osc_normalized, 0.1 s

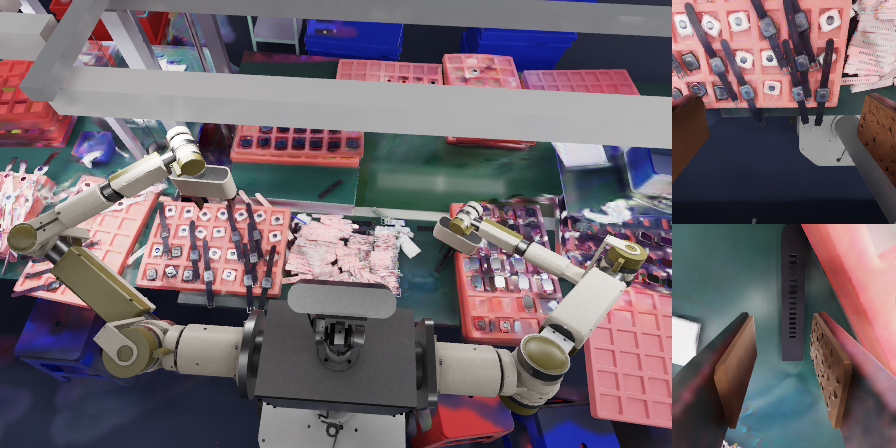R 479 -370 76, 0 0 -100, -51 -86 0, 30. L 417 370 405, 3 0 -100, -3 -100 0, 84. Camera -128 2 1357, 47 2 -88, 7 -100 1

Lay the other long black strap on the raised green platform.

[-0.005, -0.006, -0.040, 0.000, 0.000, 0.000, 0.29, 0.000, 0.000, 0.000, 0.000, 0.000, 0.000, -1.00]
